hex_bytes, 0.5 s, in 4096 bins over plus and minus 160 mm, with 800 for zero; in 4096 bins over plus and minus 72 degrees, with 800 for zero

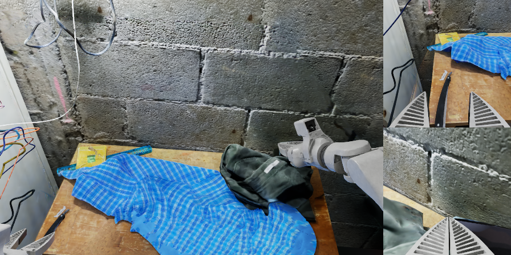R 303 772 757, -23 63 74, 92 -11 38, 0. L -394 828 466, 9 60 79, 99 0 -11, 69. Camera 917, 1 68 74, 100 -2 0

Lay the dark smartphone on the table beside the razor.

73EA7A69A7897FF485CD38008008008008008006B8
